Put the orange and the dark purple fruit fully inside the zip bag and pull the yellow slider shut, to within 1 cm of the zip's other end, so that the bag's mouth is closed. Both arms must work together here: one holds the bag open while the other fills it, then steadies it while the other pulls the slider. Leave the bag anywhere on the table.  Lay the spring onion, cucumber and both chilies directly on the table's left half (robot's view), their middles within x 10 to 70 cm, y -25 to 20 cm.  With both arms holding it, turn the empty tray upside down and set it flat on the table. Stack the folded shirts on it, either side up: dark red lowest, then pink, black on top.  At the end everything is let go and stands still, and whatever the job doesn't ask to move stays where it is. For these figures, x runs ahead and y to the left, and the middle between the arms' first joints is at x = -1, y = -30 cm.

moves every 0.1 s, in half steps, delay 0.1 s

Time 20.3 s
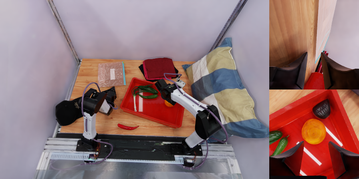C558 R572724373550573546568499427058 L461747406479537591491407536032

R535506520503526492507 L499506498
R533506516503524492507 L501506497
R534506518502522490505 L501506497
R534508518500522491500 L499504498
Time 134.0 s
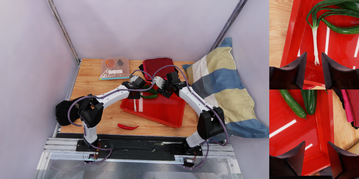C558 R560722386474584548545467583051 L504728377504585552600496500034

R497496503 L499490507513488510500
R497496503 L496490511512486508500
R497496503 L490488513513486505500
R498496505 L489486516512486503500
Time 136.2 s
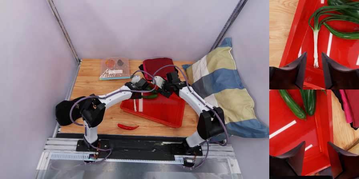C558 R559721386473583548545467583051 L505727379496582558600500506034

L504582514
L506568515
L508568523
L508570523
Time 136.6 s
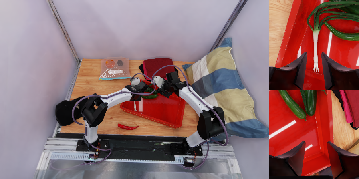C558 R559721386473583548545467583051 L505734379497581558600499506034

L503572523
L500572520493500505500
L496558517493500503500
L496550517495500502500
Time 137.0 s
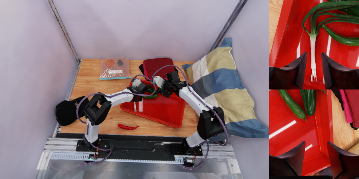C558 R559721386473583548545467583051 L506740381497581559600499506034

L496542517
L496544515495502504500
L492550512493502505500
L492550512493502505500
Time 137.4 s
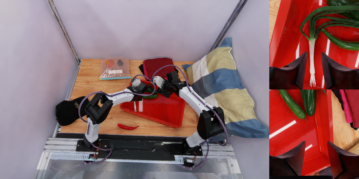C558 R559721386473583548545467583051 L507742383498580560600498506034

L490548513493502505500
L491546510493502505500
L492542506492502506500
L492538501492502506500
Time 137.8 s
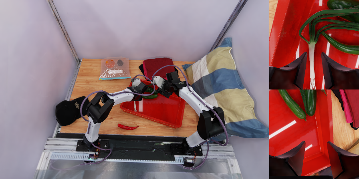C558 R559721386473583548545467583051 L507745385498580560600498506034

L492534501492502506500
L492532501493500503500
L492532501493500503466
L492528501493500503466
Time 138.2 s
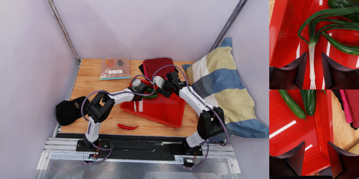C558 R559721386473583548545467583051 L506746385498581559600499506028

L496518500496500502479
L497510499497502503489
L497510499499500503489
L497508499499500503489
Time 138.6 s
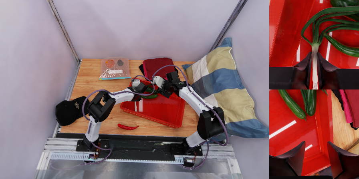C558 R559721386473583548545467583051 L506748385498582557600499505012

L497508499
L497504499
L497504499
L497504499
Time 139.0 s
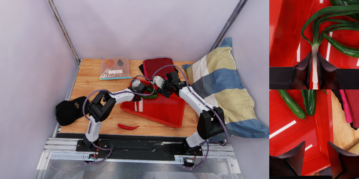C558 R559721386473583548545467583051 L506748385498582557600499505012

L497504499
L497504499
L497504499
L497504499
L497504499
L497504499
L497504497
L497504499
L497504497
L497474497
L497444497
L497440497
L500412500
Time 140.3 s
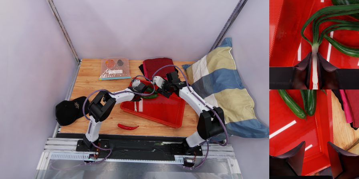C558 R559721386473583548545467583051 L505748385496583556600501505012

L504388505
L505366507507500495490
L505374507508500492490
L499366503509500492490
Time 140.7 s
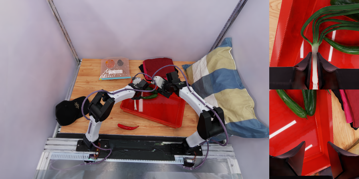C558 R559721386473583548545466583051 L506741385494584554600504505012

L491358500509500492490
L488344503509500492490
L493358505510500489490
L467382514511496491490
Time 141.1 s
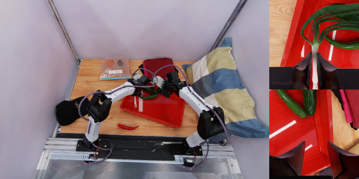C558 R559721386473583548545466583051 L505730386493584553600505505012

L438410518509492492490
L416422528508488492490
L438428523509492492490
L441438519509494492490
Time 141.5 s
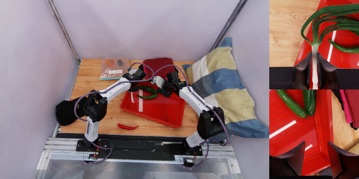C558 R559721386473583548545466583051 L497724391490584554599505512012

L442448517508496492490
L433454521507496490490
L443450521510496489490
L440446528512494488490
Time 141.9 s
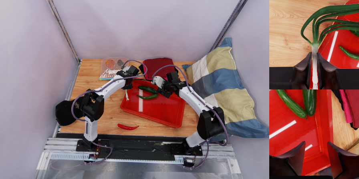C558 R559721386473583548545466583051 L486724395486585551598506517012

L446444530515496489490
L440444537517496488490
L456446528517498488490
L446446532517496488490
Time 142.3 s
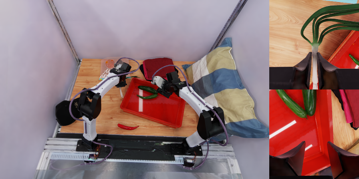C558 R559721386473583548545466583051 L475725399483585549597507522012

L447444534518496490490
L437444541518494490490
L455444533518496490490
R482504510 L449446538518496490490
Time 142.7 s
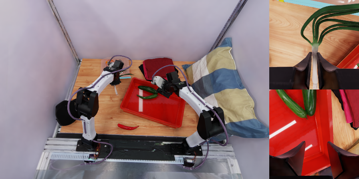C558 R559721386473583548545466583051 L464725404481585549596506528012

R463508521500496500500 L451448541516496491490
R447512528500492500500 L441450550516496493490
R453512523501494502500 L457450545516496493490
R453512523501496502500 L452454550516496493490
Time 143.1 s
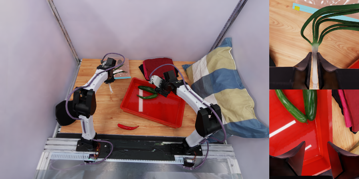C558 R554722389472584547542467585051 L453724408479585548594505533012

R451508528503496503500 L452458550516496493490
R440506537503494503500 L440458557516494493490
R449506529503496503500 L456456550517496495490
R451508528502496504500 L449454553517496495490
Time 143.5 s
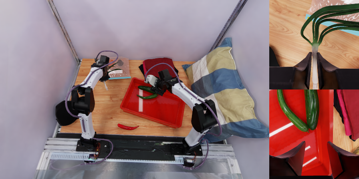C558 R547724393471584546538467586051 L443725413476585546592505538012

R451508528502496504500 L449454553517496495490
R441508535503494503500 L441454561517496495490
R450510524 L456456548515498495490
R468508512 L448458545514496498490
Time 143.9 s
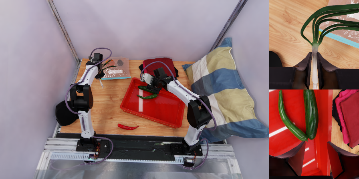C558 R540725397469584545536466587051 L433726419475585546590504543012

R487502506 L446456546514496498490
R494496507 L436454552514494498490
R494496507 L451456543514496496490
R494498507 L444458538510494498490
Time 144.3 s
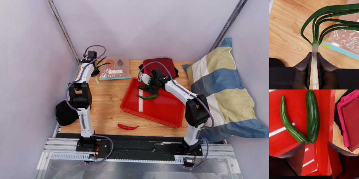C558 R538726397469584545535466587051 L423726425472584547588503548012

R495500504 L444458538510496498490
L436456548510494498490
L453458536510496498490
L446464530510494498490
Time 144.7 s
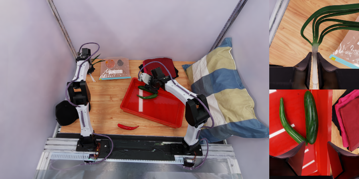C558 R538726398468583546536466587051 L412726431469584546585503552012

L447470528508494499490
L437470541510494498490
L454468535510496498490
L463492521508494499490
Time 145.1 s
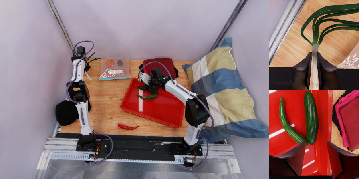C558 R538726398468583546536466587051 L402728437467583545582502557012

L478514510505492498490
L478528519508490499490
L484518524511492500490
L489532525511492500490
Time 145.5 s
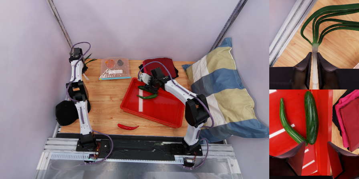C558 R537726398468583546536466587051 L397735438466584541580503560012

L486536524513488501490
L484530524516488502490
L486528528519490503490
L489526529519492503490
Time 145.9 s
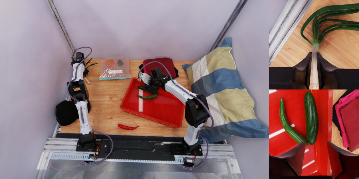C558 R537726398468583546536466587051 L396747437466586538579504562012

L491506530519494503490
L496496521515494500490
L500500500500500500490
hold
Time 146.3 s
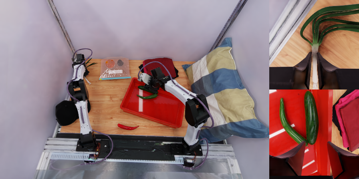C558 R537726398468583546536466587051 L394749440464583541578503563012

L500500496
hold
R496530506 L501500497497500499514
R490558511500498500500
R487584515 L501498497
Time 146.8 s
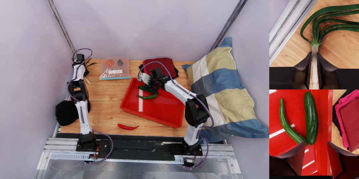C558 R537727399468583546536465587051 L394749440463583541578503563018

R483598521 L505498496
R479594527 L507498497
R477572532 L507498497
R477552532 L505498498
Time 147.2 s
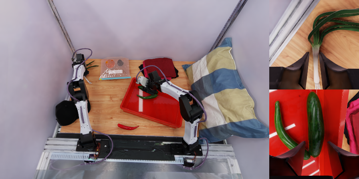C558 R535741402469584544535467588051 L394749440463583541577503563024

R483522527505498502500 L508476494
R487502519506498504500 L509454492
R491490515506500504460 L511432491
R492488512506500504460 L510410498506500499500
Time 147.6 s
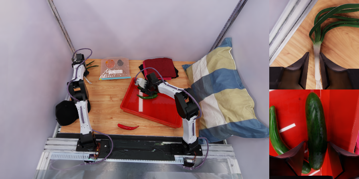C558 R533747404469585543534467588047 L394749437464585538578505563024

R494488511503500503460 L506416508512500501500
R495488509503500503460 L502430514514500502500
R495490509503500503460 L501440517514500502500
R498494505 L499440522517500504500
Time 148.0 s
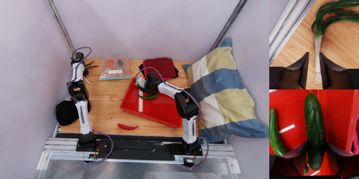C558 R533746405468584545535466588042 L395746435465587534578507563024

R500474500 L498438525519500505500
R502454495 L497440528519500505500
R503428488 L496442526519500505500
R506412480 L495444524517498504500
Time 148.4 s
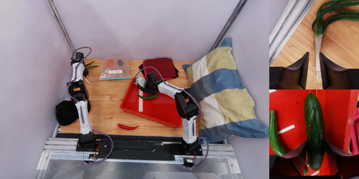C558 R532745405468584545535466588042 L395745435465587534578507563024

R509404476 L496446521517498504500
R508408474 L496454517514498502500
R508424473 L499474507507498501500
R509444472 L500496500
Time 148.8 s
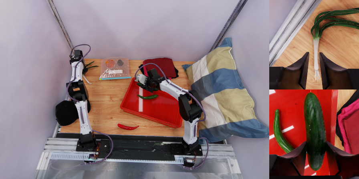C558 R532734404467582547535465587042 L394738438463584541578503563024

R511456471 L502518495
R510460474 L501524493495500498500
R510456478 L501524493493500499500
R507454482 L501524493493500499500
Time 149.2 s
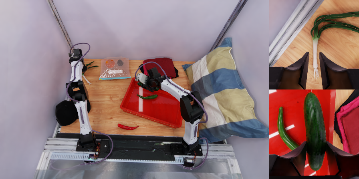C558 R533731402468583545534466588042 L394735439463583543577502563024

R507452482 L501524493493500499500
R507454482 L501524493493500499500
R507460482 L502522495
R506466484 L500522496
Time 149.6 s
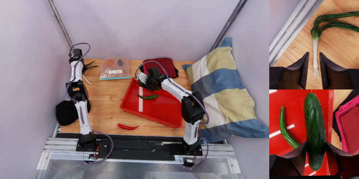C558 R533728402468583545534466588042 L394736438463583542577502563024

R505470487 L501518497
R506472489 L499510498
R506472489
R506472489 L499490503
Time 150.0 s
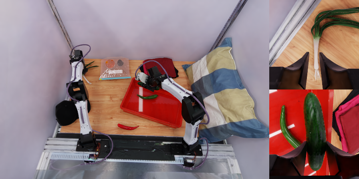C558 R533727401468583545534466588042 L395739437464585539577504563024

R504474489 L499490503
R504482494 L499490503
R501494497 L500490504
R502504499 L499490503
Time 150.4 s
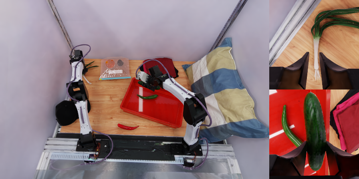C558 R534723400467583546535466587042 L395739437464585539577504563024

R502508499 L499490503
R500508500 L501494502
R501508502 L501496502
R501506502 L501496502
R500506500 L500496500
R500506500 L498496501
R500506500 L500496500
R498506501 L500496500
R500506500 L500496500
R500506500
R500506500
R500506500
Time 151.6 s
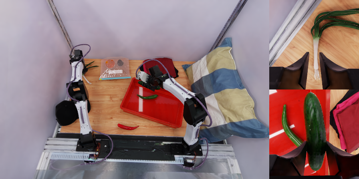C558 R534723400467583546535466587042 L395739438464584540577503563024

R500506500
R500506500 L499496498
R500506500 L500494500
R500506500 L500492500
